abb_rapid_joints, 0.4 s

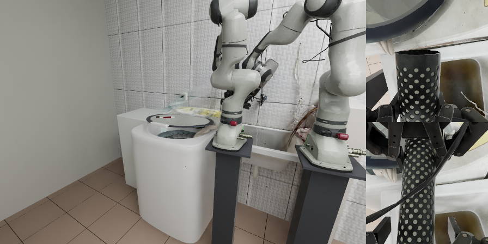R joints 94 5 -38 -143 78 168 -92, 336 207 242, 16 50 -85, 95 -30 0, 78. L joints -5 -18 18 -159 8 140 -67, 361 295 245, -1 -1 -100, 95 -30 0, 50. Camera -951 78 513, 86 40 -31, 42 -91 -1
T_ROB_R: MoveAbsJ [93.9,4.9,-37.8,-143.1,78.5,168.2,-91.9], vmax, fine, tool0;
T_ROB_R: g_MoveTo 77.8;
T_ROB_L: MoveAbsJ [-4.7,-18.0,17.9,-159.0,8.3,140.4,-67.4], vmax, fine, tool0;
T_ROB_L: g_MoveTo 50.4;

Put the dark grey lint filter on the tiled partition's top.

T_ROB_R: MoveAbsJ [93.8,4.6,-37.7,-143.2,78.2,168.2,-91.7], vmax, fine, tool0;
T_ROB_R: g_MoveTo 17.4;
T_ROB_L: MoveAbsJ [-4.7,-17.9,17.9,-159.0,8.3,140.5,-67.4], vmax, fine, tool0;
T_ROB_L: g_MoveTo 10.5;
